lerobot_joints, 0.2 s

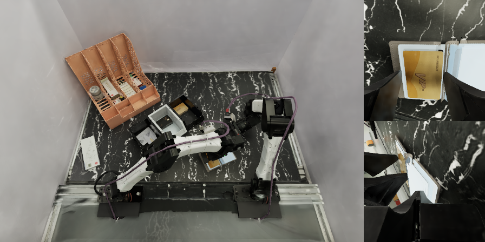R joints -4 126 72 -71 -51 -44, 239 -203 26, -30 80 -52, 23 -47 -85, 0. L joints -72 137 116 -72 -24 -94, 175 -114 25, 37 18 -91, 39 -92 -3, 62. Camera -182 10 962, 51 1 -86, 0 -100 -2
{"right_j1.pos": -3.8, "right_j2.pos": 125.5, "right_j3.pos": 71.7, "right_j4.pos": -70.7, "right_j5.pos": -51.1, "right_j6.pos": -43.7, "right_grip.pos": 0, "left_j1.pos": -71.8, "left_j2.pos": 137.1, "left_j3.pos": 116.3, "left_j4.pos": -72.3, "left_j5.pos": -24.3, "left_j6.pos": -93.9, "left_grip.pos": 67}

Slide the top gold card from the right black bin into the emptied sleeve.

{"right_j1.pos": -3.9, "right_j2.pos": 125.1, "right_j3.pos": 70.9, "right_j4.pos": -69.8, "right_j5.pos": -50.7, "right_j6.pos": -43.6, "right_grip.pos": 0, "left_j1.pos": -71.5, "left_j2.pos": 135.9, "left_j3.pos": 117.0, "left_j4.pos": -73.6, "left_j5.pos": -24.1, "left_j6.pos": -93.6, "left_grip.pos": 66}
